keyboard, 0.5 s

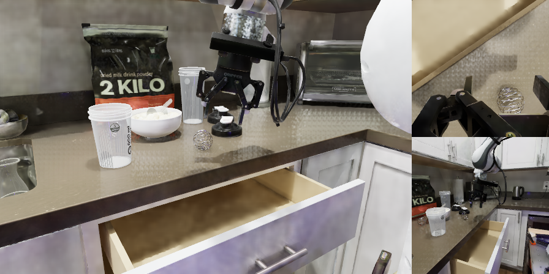R 38 164 633, -19 98 -1, -98 -19 1, 74. Camera 268, 0 31 95, 100 0 0

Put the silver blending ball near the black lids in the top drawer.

> a31 r3 w41 i2 q7 l5 x1
